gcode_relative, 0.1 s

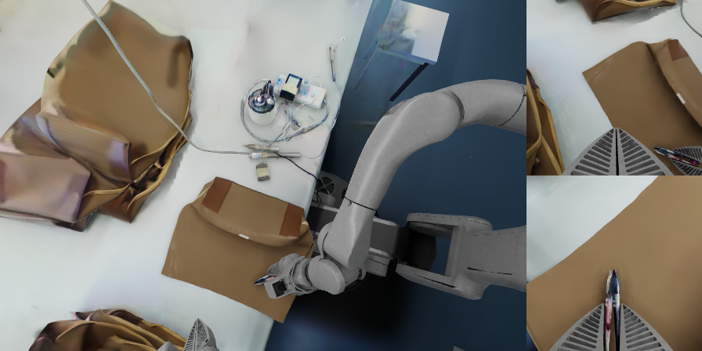R 459 230 37, 32 27 -91, 65 -76 1, 16. L 599 356 244, 27 -26 -93, -51 -85 9, 0. Camera 523 123 942, 7 -20 -98, -95 -31 0

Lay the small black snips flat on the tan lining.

T1 G91 G1 X0.0 Y0.0 Z-3.5 A0.0 B0.0 C0.0 S11.3
